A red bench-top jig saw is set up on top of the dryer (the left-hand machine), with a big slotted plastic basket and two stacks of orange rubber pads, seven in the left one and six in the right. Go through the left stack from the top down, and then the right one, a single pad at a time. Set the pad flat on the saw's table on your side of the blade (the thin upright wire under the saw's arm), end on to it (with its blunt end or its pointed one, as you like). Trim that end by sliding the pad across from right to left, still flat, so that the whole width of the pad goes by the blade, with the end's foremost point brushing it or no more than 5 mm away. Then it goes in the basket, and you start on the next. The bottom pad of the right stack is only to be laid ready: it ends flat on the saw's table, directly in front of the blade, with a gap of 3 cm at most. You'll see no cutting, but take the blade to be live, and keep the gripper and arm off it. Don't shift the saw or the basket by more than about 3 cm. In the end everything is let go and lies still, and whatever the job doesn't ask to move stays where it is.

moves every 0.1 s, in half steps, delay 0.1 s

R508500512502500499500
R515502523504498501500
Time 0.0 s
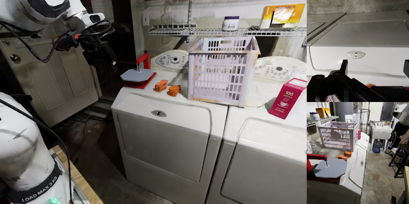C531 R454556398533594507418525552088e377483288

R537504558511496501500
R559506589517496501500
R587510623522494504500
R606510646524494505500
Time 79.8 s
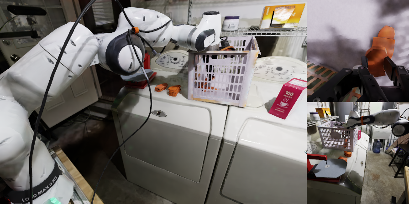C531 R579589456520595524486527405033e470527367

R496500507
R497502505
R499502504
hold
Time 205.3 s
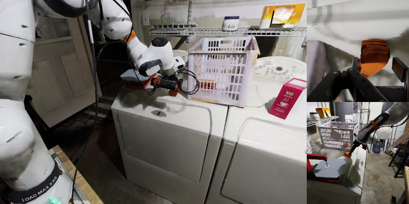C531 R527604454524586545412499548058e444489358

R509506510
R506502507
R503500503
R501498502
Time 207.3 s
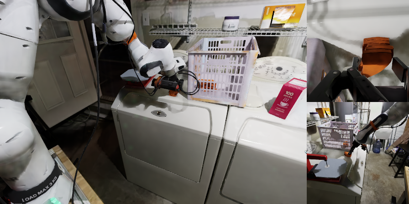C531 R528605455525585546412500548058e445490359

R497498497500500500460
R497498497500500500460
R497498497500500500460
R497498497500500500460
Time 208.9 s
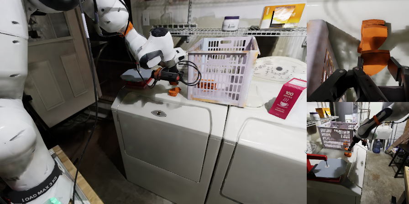C531 R527590457525584547411500546045e439485355

R366456584497494503490
R352494592494492502490
R350514595494494502490
R357516597496494499490
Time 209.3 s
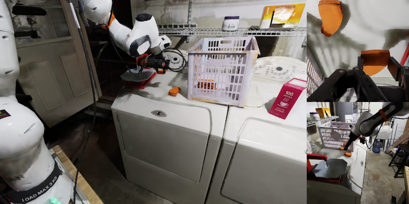C531 R506581470521585549409499540045e430481354

R365512601498494499490
R385524593
R404538588499498496490
R448550567
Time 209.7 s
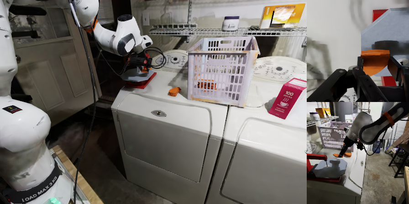C531 R482582483516586549406498535045e425481358

R483556551
R512542536501504496490
R525526528501504496490
R524512526501504496490
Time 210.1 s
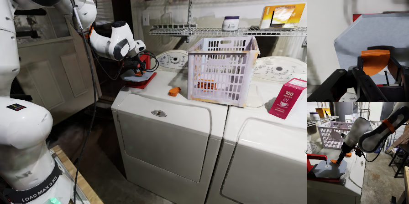C531 R474589487516586548406498534045e423484362

R522504525503504495490
R519502524503504495490
R519504524501504496490
R516506520
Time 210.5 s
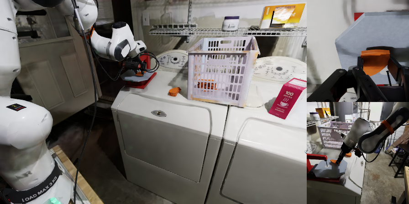C531 R475589488517586549406499534045e423484363

R511508516
R503506512
R500502506
hold
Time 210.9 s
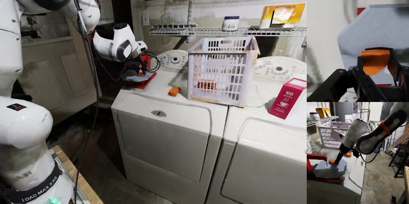C531 R477590490518586548406500535045e424486365

R497496497
R498496494
R498498494
R498498494
R498498494
R498498494
R498498494
R498498494
R494502487
R491506482
R491506482
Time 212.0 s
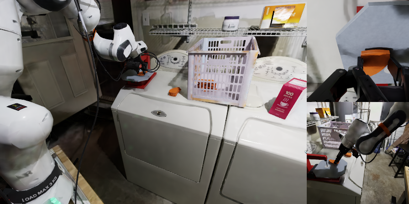C531 R477590491519585548407500536045e424486366

R491504484
R491502490
R491500492
R490500495
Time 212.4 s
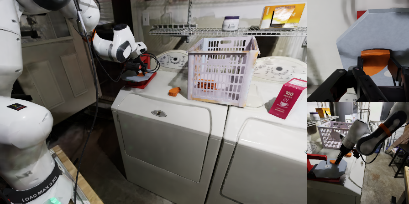C531 R477591489519586548407500536045e424486365

R490500495
R490500495
R493500496
R495500495
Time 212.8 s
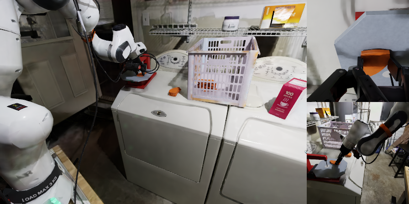C531 R476591489518586548406500535045e423486365

R495500497
R495500497
R495500497
R495502497
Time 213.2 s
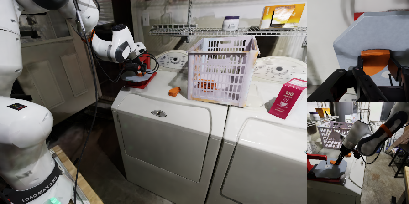C531 R475592489518586548406500535045e423486365

R496502499500498500490
hold
R498502501
hold
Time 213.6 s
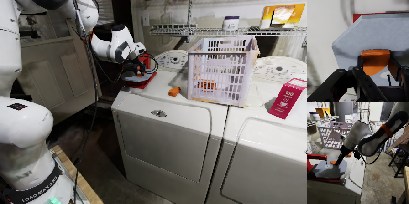C531 R475592489518586548406500535045e423485365

R496502501
R489504505
R481506507500496500490
R476504509
R474504510500494500490
R472504510
R472504510
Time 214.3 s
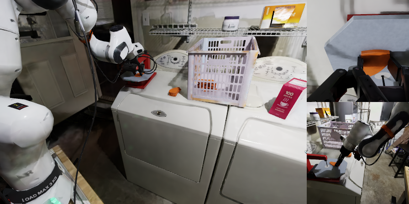C531 R472592489518585549406500534045e422485365

R472504510500496500490
R471504508
R473504508500496500490
R473504508
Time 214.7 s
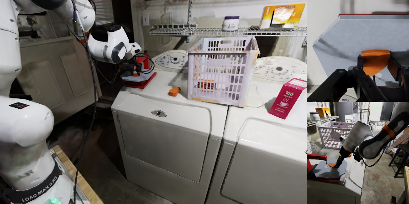C531 R467592491517585549405500531045e421485365

R475504507
R473504508501498502490
R473504508501498502490
R473504508500496500490
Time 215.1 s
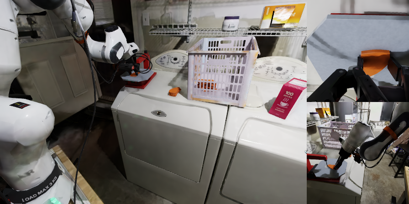C531 R464592492516585550405500530045e420485365

R470504511
R468506511
R476506509499498502490
R485506506
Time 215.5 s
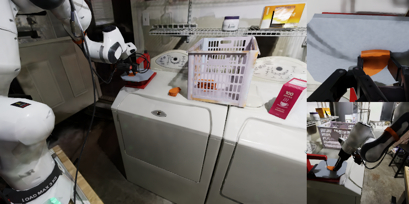C531 R460592493515585550404500528045e419485366

R492494494
R494482485
R499462467496498501490
R506444448494496500490
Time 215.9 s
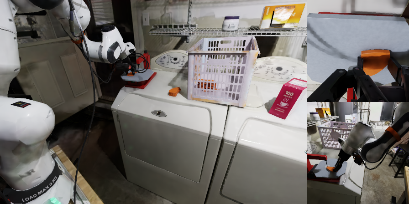C531 R459591493515585551404500527045e419484364

R529426425487492498490
R551412408482488495490
R582396402476482490490
R603386402474478489490
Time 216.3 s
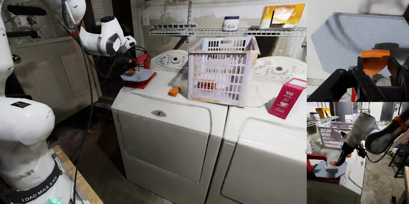C531 R463581485515587548403503525045e419479356

R620380410471474485490
R632376423470470484490
R643378440469466480490
R649380453469462478490
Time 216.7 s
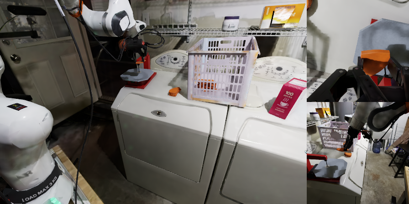C531 R480563471517591538402513513045e420475344

R656388464468460476490
R663392472468460474490
R672400482469458473490
R679408492469456471490
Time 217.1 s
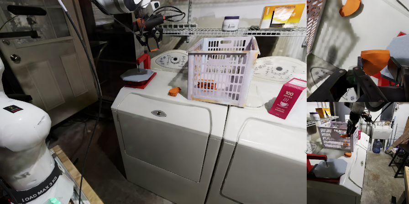C531 R500546462522593530403524496045e422474342

R687420500471454471490
R693428505471454471490
R695444511473452472490
R694456515475452472490
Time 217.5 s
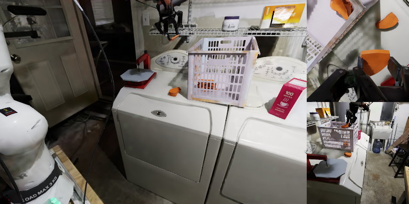C531 R525531457531592524411537474045e429478348

R685478522478450475490
R674498527481448478490
R654528535482446482490
R639552541484444486490
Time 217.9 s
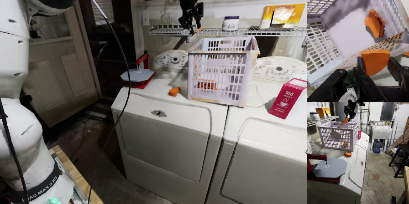C531 R555525453540589521427546449045e442488358

R615586546485440490490
R597610547485440492490
R574636547486438496490
R559648547487438498490
